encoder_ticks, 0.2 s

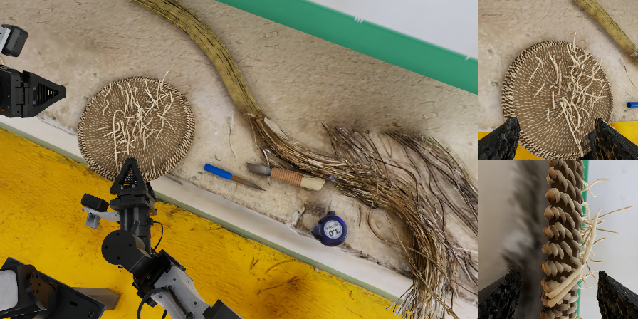R joints 75 167 113 51 45 -90, 288 289 7, 87 50 -3, 1 4 100, 56. L joints 36 83 67 -51 38 21, 321 422 176, 61 -32 -73, -4 -93 37, 55. Camera 153 2 749, 30 13 -94, 40 -92 0
2902,3944,3334,2631,2558,1026,56,2454,2988,2812,1472,2477,2292,55

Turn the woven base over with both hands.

2904,3943,3334,2636,2561,1030,56,2454,2988,2812,1472,2477,2292,55
